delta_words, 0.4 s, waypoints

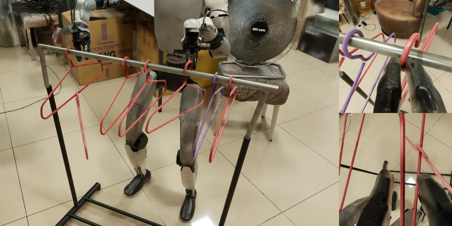R -307 466 1057, 17 66 -73, -87 44 20, 26. L 86 386 850, -3 39 -92, -100 3 5, 7. Camera 1317, 3 55 83, 100 -5 0

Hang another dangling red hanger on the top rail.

R right 0 tipaway 0 open 1 L left 4 down 8 near 1 tipaway 5 ccw 8 tipright 3 close 7
